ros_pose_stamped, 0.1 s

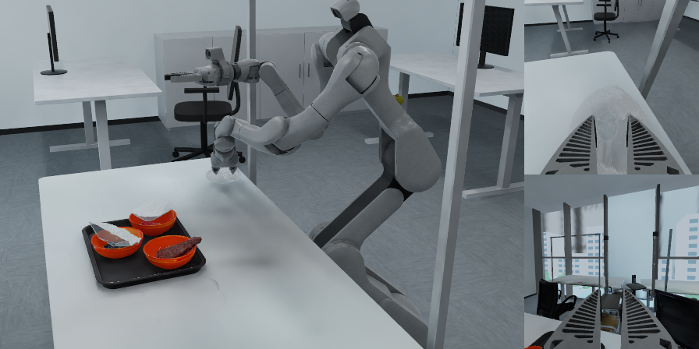R 567 -181 462, 87 50 3, 50 -87 0, 35. L 381 -364 51, -4 -74 -67, -100 5 1, 54. Base. Camera 537 1901 864, -13 -93 -34, -99 13 0
right_pose: {position: {x: 0.5674, y: -0.1808, z: 0.4619}, orientation: {x: -0.673, y: -0.178, z: -0.693, w: 0.185}}
right_gripper: {position: 0.0349}
left_pose: {position: {x: 0.3812, y: -0.3643, z: 0.0506}, orientation: {x: 0.631, y: -0.661, z: 0.277, w: 0.297}}
left_gripper: {position: 0.0544}
base: {forward: 0.0000, left: 0.0000, turn_left: 0.000}

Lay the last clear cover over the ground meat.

right_pose: {position: {x: 0.5674, y: -0.1810, z: 0.4618}, orientation: {x: -0.674, y: -0.179, z: -0.693, w: 0.185}}
right_gripper: {position: 0.0359}
left_pose: {position: {x: 0.3816, y: -0.3652, z: 0.0513}, orientation: {x: 0.631, y: -0.661, z: 0.277, w: 0.297}}
left_gripper: {position: 0.0136}
